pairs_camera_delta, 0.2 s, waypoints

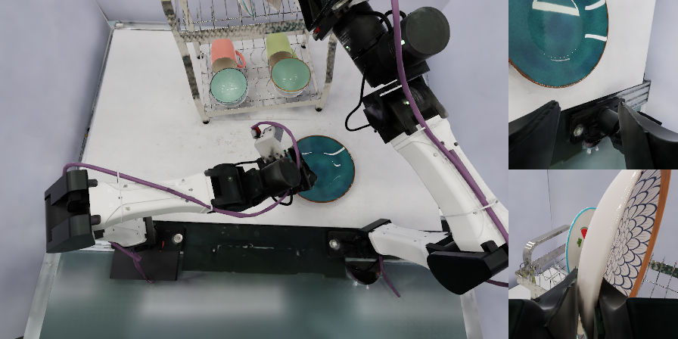R 76 -291 425, -61 -79 -8, 78 -61 15, 11. L 119 21 679, 60 -30 74, 71 -24 -67, 60. Camera 827, 0 -30 -95

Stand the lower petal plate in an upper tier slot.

R: position x=+8 y=-38 z=-27 rotation rx=+5.7 ry=+0.1 rz=+1.5 grip=-11 | L: position x=-13 y=-3 z=+49 rotation rx=+0.8 ry=-8.2 rz=-1.2 grip=-1
